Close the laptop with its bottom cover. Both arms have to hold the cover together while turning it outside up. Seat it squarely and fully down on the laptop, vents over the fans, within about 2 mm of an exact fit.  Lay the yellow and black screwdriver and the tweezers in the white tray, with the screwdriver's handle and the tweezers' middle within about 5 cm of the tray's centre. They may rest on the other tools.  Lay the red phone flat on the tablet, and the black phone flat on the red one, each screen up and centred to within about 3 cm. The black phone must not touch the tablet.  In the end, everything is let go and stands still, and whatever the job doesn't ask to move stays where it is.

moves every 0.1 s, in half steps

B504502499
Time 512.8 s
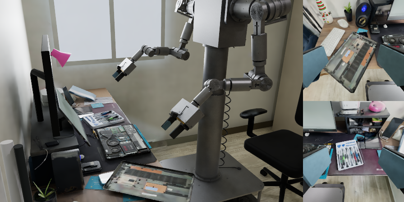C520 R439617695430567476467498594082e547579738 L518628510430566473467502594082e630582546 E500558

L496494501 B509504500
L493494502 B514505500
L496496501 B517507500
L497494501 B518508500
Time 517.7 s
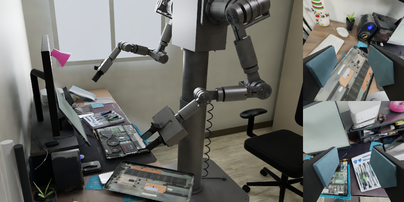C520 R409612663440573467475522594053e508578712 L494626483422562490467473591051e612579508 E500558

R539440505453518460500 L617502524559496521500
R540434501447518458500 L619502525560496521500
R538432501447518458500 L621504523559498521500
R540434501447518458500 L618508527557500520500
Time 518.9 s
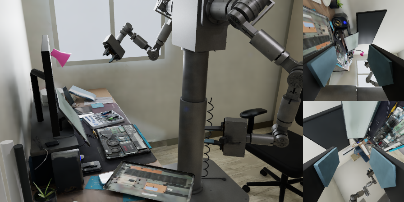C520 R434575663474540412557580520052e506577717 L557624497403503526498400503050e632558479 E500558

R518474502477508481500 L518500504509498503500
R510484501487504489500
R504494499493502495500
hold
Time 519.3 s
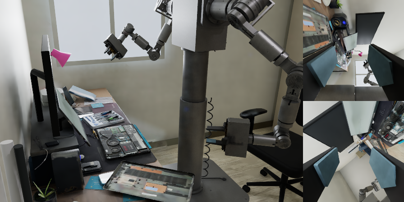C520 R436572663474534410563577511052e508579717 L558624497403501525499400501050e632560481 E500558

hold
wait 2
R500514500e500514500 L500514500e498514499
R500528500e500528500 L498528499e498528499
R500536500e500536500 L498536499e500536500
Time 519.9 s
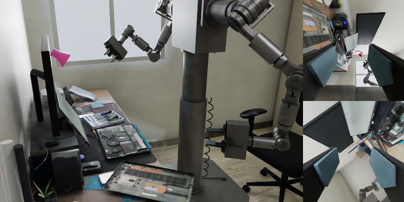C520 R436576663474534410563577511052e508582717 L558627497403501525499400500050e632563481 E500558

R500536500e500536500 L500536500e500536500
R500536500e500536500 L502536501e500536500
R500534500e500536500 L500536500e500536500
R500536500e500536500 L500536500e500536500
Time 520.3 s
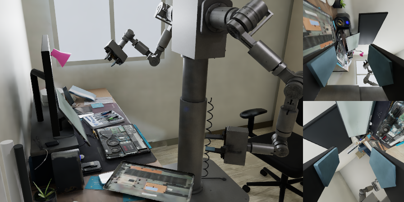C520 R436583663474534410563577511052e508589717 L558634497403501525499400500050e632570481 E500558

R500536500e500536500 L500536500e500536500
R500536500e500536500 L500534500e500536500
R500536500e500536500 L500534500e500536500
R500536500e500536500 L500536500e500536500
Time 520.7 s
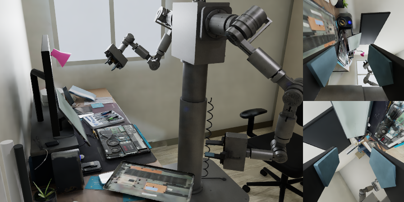C520 R436589663474534410563577511052e508595717 L558640497403501525499400500050e632576481 E500558

R500536500e500536500 L500536500e500538500
R500536500e500536500 L500536500e500538500
R500534500e500536500 L500536500e500538500
R500536500e500536500 L500536500e500538500
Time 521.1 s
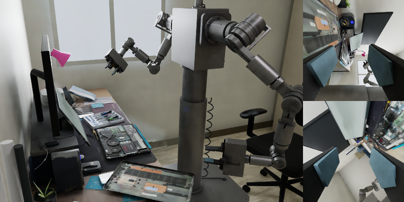C520 R436597663474534410563577511052e508603717 L558648497403501525499400500050e632584481 E500558

R500536500e500536500 L502536501e500538500
R500536500e500536500 L500536500e500538500
R500536500e500536500 L500536500e500538500
R500536500e500536500 L500536500e500538500
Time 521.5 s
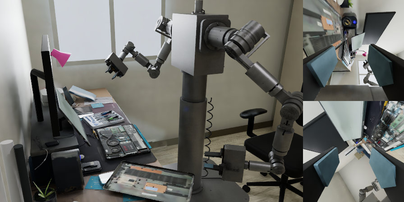C520 R436604663474534410563577511052e508610717 L558655497403501525499400500050e632591481 E500558

R500536500e500536500 L500536500e500536500
R500536500e500536500 L500536500e500536500
R500536500e500536500 L500536500e500536500
R500536500e500536500 L500536500e500536500
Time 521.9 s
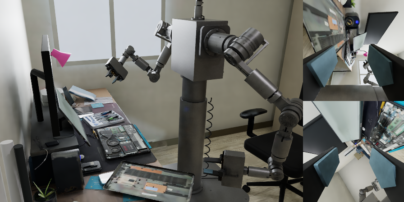C520 R436610663474534410563577511052e508616717 L558661497403501525499400500050e632597481 E500558

R500536500e500536500 L500536500e500536500
R500536500e500536500 L500536500e500536500
R500534500e500536500 L500536500e500536500
R500534500e500536500 L500536500e500536500
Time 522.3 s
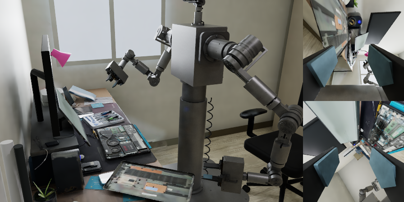C520 R436618663474534410563577511052e508624717 L558669497403501525499400500050e632605481 E500558

R500536500e500536500 L500536500e500536500
R500536500e500536500 L500536500e498536499
R500536500e500536500 L500536500e500536500
R500536500e500536500 L500536500e500536500
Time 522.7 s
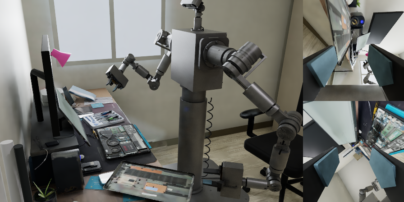C520 R436625663474534410563577511052e508631717 L558676497403501525499400500050e632612481 E500558

R500536500e500536500 L500536500e500536500
R500536500e500536500 L500536500e500536500
R500536500e500536500 L500536500e500536500
R500524500e500524500 L500524500e500524500
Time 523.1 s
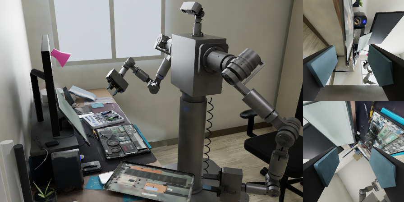C520 R436631663474534410563577511052e508637717 L558683497403501525499400500050e632619481 E500558

R500512500e500512500 L500512500e500512500
R500506500e500506500 L500504500e500506500
R500506500e500508500 L500506500e503506499
R500506500e497510501 L500506500e503506497
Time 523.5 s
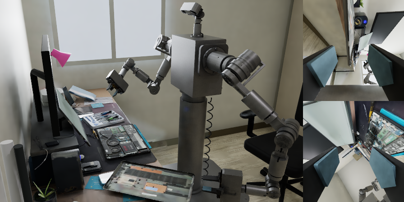C520 R436632663474534409563577511052e508638716 L558684497403501525499400500050e631620481 E500558

R500506500e497512501 L500506500e504506495
R500506500e500508500 L502506501e501508498
R500504500e500506500 L500504500e500506500
R500506500e499508502 L500506500e503506499
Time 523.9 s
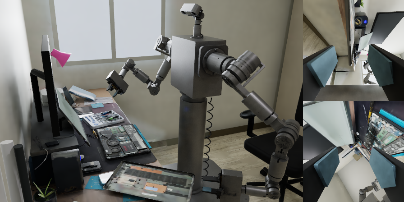C520 R436633663474534410563577511052e508639717 L558685497403501525499400501050e632621481 E500558

R500506500e499510502 L498506499e503508499
R500506500e497512501 L500506500e504506495
R500506500e498510499 L502506501e501508498
R500506500e500508500 L500506500e501506498
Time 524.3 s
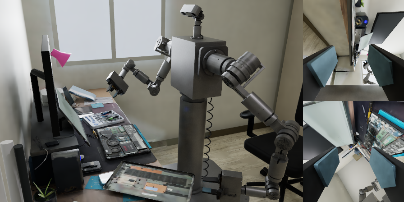C520 R436634663474534409563577511052e508641717 L558686497403501525499400500050e632622481 E500558

R500506500e499508502 L500506500e503506499
R500506500e497510501 L498506499e503506497
R500506500e497512501 L498504499e506506496
R500506500e497510501 L502506501e503506499
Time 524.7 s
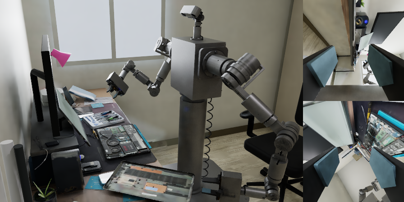C520 R436636663474534409563577511052e508642717 L558687497403501525499400500050e632623481 E500558

R500504500e500506500 L500506500e500506500
Re497506501 L500504500e501504498
Re497506501 Le503502497
Re497506501 Le503502497
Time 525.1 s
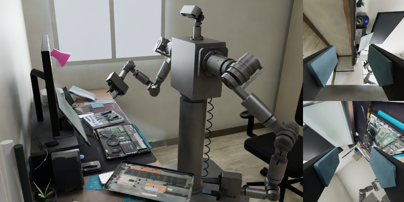C520 R436636663474534409563577511052e508642717 L558687497403501525499400500050e631624481 E500558

Re497506501 Le503502497
Re497506501 Le503502497
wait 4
L477502505500500500486
L457504508500500500486
L446504508499500502493
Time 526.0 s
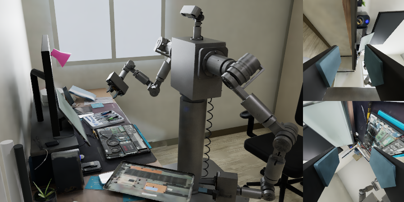C520 R436636663474534409563577511052e508642717 L552688498403501525499400500038e630624481 E500558

L442504509
L446504508
L451502508
L473502505500500500463
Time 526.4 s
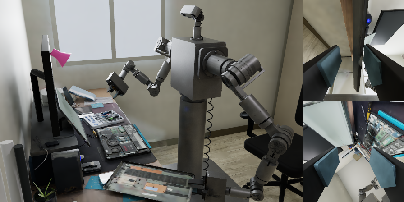C520 R436636663474534409563577511052e508642717 L542689500403501525499400501029e626626481 E500558

L491500501500500500463
L500500500500500500478
L500500500504500499490
L500502500504500499491
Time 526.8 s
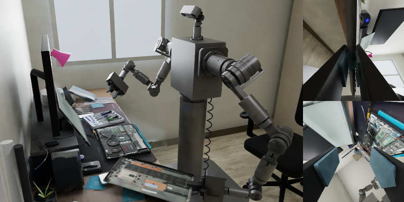C520 R436636663474534409563577511052e508642717 L541688500403500525501400503010e626627481 E500558

L500502500504500499491
hold
hold
hold
hold
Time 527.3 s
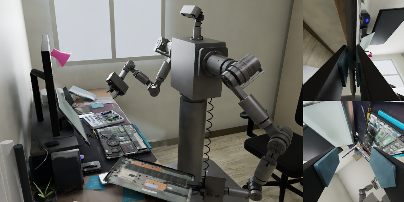C520 R436636663474534409563577511052e508642717 L541688500403499525501400503010e625627481 E500558

R503502497501502490493 L500472500
R505502493500502481493 L499442502
R507502487499502466500 L488432523500512500491
R510500484498504451500 L469430544498522499491
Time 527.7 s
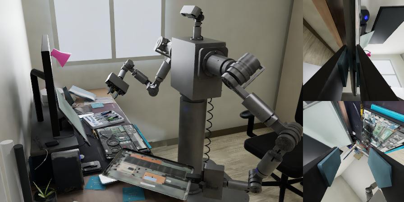C520 R437637661479538410575566510046e506641716 L540680503404502529498400499009e630619475 E500558

R511500481500506441500 L453434568497534501491
R512500479500506434500 L443440584497542501491
R514500478499506432500 L436440585499544504491
R514500478497506431500 L434440585499542504491
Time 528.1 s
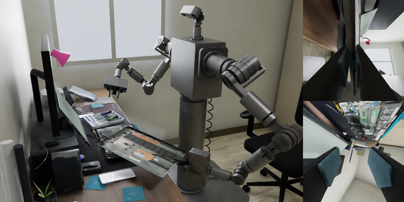C520 R441637656497543410599516505046e496637715 L527666522418502558497400500009e619613463 E500558

R512498477497506431500 L434442585497542503491
R512498477499506430500 L436440585499544504491
R512498477499506430500 L434440585499544504491e410510489
R513498475499506432500 L432440584498544506491e403514499
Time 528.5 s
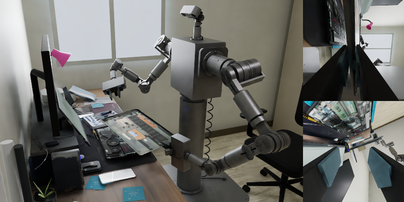C520 R444637651516539409593462500046e490634712 L514655541442502581496400500009e600613459 E500558

R515498476499506432500 L435440583500540506491
R514500478498506429500 L438442580498540506491
R512500477498506429500 L453456560498530506491
R513498475498506429500 L464468540498520506492e440510519
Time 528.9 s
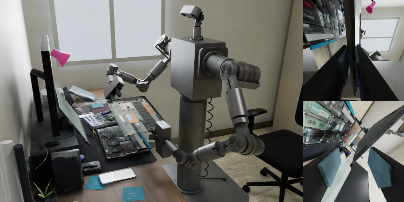C520 R447637647527527408565424497046e487633709 L503645554462501593498400500009e579613460 E500558

R515498476499506432500 L483484519501510503492
R514498477499506432500 L492494504
R511500481498504444500
R508500484499504455500 Le515518512
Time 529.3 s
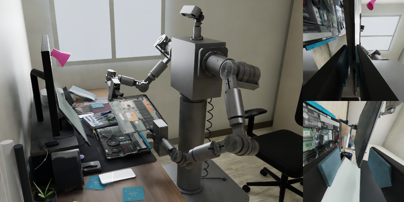C520 R450636642533510406518402496046e488633706 L501644557467501594498400500009e576615462 E500558

R506500489498502470500 Le519522513
R504502495498502482500
R501500498501502492500
hold
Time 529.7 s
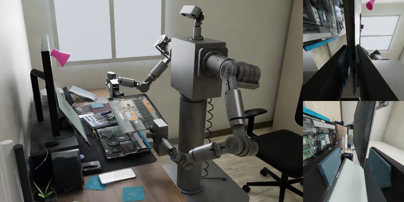C520 R450636641533505406506400496046e489634705 L501644557466500594499400500009e578617463 E500558

hold
hold
hold
hold
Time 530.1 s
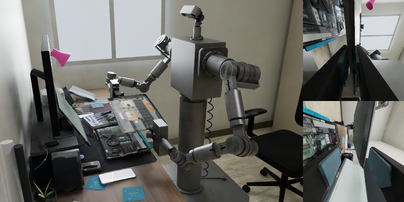C520 R450636641533505406506400496046e489634705 L501644557466501594499400500009e578618463 E500558

hold
R505482485507498498493
R509462467515498499493
R513466456515500501486
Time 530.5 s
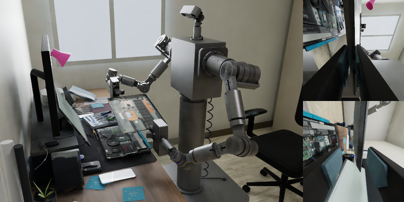C520 R452631637533512406505401489038e489634702 L501644557466501594499400500009e578618463 E500558

R517478451510500501488
R520494450504498499494
R519504452
R511504474500500500470
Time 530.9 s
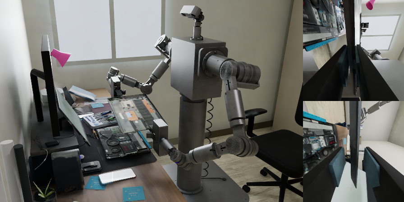C520 R454630628534514407505401486030e491635697 L501644557466501594499400500009e578618463 E500558

R505502493500500500470
R500500500500500500485
R500500500500500500489
R500500500500500500489
R500500500500500500489
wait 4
R499496502493498513490 L499504502493498513492
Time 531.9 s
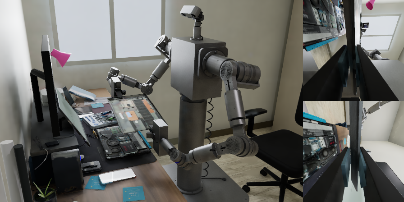C520 R455630627534515407504401486012e491635696 L501644557466501594499400500009e578618463 E500558

R499492504489496526490 L498506506489496526492
R501488504486496533490 L495508507486494533492
R500486506485494537490 L494510506485494537492e527536531
R502484507484494541490 L491510507484494541492e528540535
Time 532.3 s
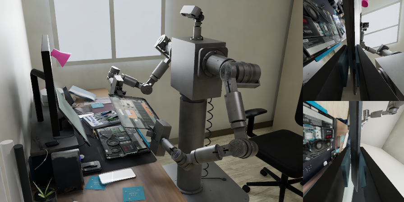C520 R455627628534513407532405498012e491635697 L500645558462502593526404513009e582623467 E500558

R503484510482494545490 L491510507482494545492
R507484511479494548490 L489510507481494548492
R509484512478494552490 L485510505480494552492
R510484514477494553490 L483508507479494554492
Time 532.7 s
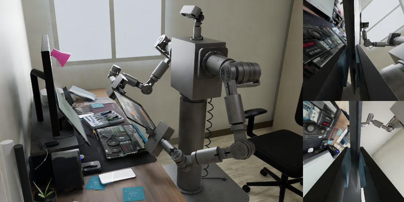C520 R457624630533511406565425514012e492636697 L497647559458501591559425529009e585629474 E500558

R512484515476494555490 L481508506478492556492
R514488515476494557490 L479506505476492557492
R515490518475494559490 L477502505476494557492
R517490519477494560490 L476500502477494560492
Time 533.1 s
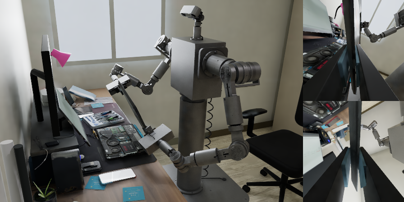C520 R460621634533509406589464528012e494637698 L492647560453498588583464543009e586634482 E500558

R517492519476494562490 L474498501476494562492
R519498519474496561490 L473494503474494561492
R518500521474496563490 L472490501474496561492
R518504521474496563490 L472488501476496563492
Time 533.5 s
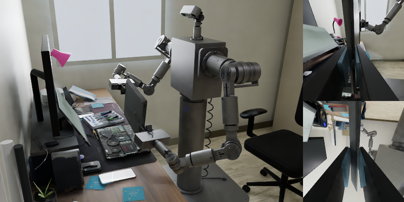C520 R464621638533507406593515534012e497639699 L487646561453492588587514548009e583638489 E500558

R518506521474496561490 L474484501476496562491
R518508521474496561490 L476482502475496559491
R517512519474498561490 L476480502474496561491
R513514517475498559490 L478478503477498560491
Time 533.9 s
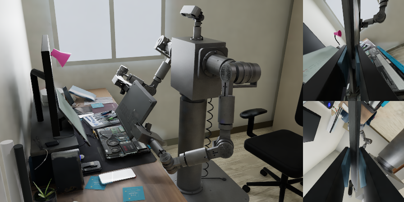C520 R468623642533504406574561529012e501640700 L483642561456488589568560542009e577639495 E500558

R511514517478498556490 L480476503478498556491
R510516514479498554490 L484476503479498554491
R508518513477498553490 L486476504479498554491
R506518513478498550490 L488476504479498548491
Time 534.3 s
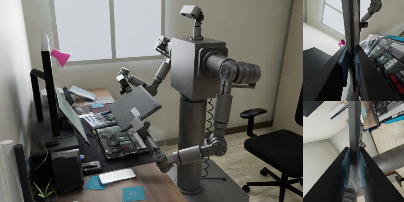C520 R469626646533502406542589517012e503641700 L479637562460485590536588531009e571638497 E500558

R504516512482500547490 L490476505480498546491
R503516510483500543490 L492478506483500543491
R501516509484500539490 L494480506484500539491
R500514506486500535490 L496482505486500535491
